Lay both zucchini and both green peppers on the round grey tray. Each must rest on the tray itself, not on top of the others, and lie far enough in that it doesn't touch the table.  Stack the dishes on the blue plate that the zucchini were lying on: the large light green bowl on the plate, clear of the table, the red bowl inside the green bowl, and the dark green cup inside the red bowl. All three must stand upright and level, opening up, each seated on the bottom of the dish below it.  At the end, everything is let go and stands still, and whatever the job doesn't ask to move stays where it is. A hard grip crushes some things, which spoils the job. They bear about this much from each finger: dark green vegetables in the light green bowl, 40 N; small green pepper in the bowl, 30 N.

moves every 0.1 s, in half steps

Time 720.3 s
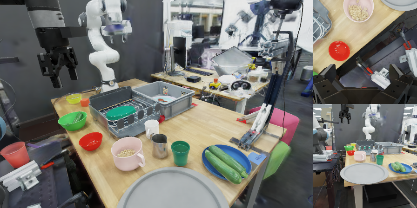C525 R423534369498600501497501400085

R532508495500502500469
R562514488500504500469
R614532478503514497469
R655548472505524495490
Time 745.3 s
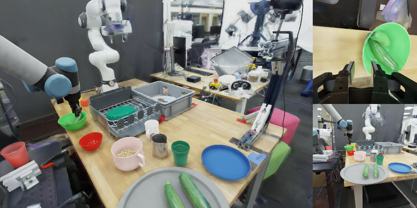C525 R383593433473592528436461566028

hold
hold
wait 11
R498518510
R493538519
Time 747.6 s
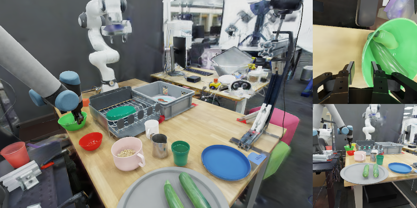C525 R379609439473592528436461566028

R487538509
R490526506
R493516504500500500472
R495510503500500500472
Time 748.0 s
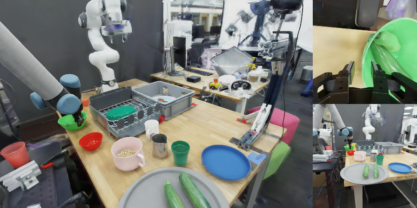C525 R378612439473592528436461566027

R498506501500500500472
R498506501
R498504500500500500487
R498504500500500500495
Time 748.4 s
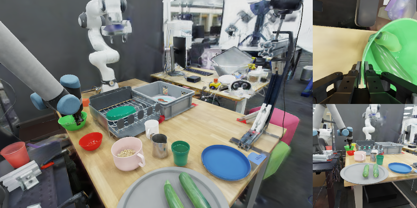C525 R377613440473592529436461566005

R498502500500500502495
R498502500500500502495
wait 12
R501478496
R501456496
R506404491498502500495
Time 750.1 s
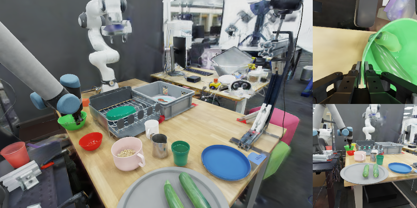C525 R377611440473592528436461566005

R515360487500506500495
R543328467500514500495
R568312447500520500495
R607324423500530500495
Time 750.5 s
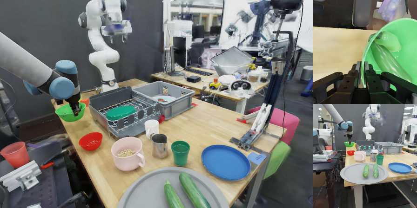C525 R381593436474592529439461569005

R636342405500536500495
R662372391500540498495
R681396383502544499495
R694422380502546499495
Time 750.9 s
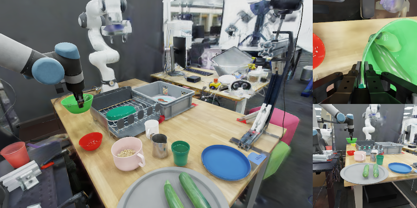C525 R399577425479592533451461578005

R702440380502548499495
R708456381502548500495
R712468382500548500495
R715478383500548500495
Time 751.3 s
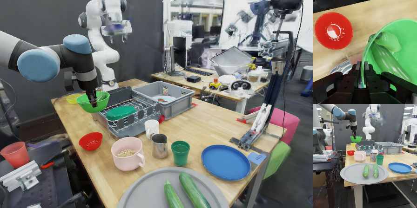C525 R424572411486592536467461586005

R717486384500548500495
R719494384500548500495
R719500386500548500495
R721506387500550500495
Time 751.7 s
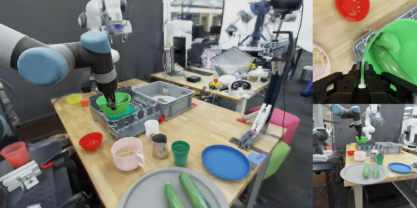C525 R450571398493592538485461591005

R720512389500550498495
R722516389500550498495
R722520389500550498495
R722526391500548498495
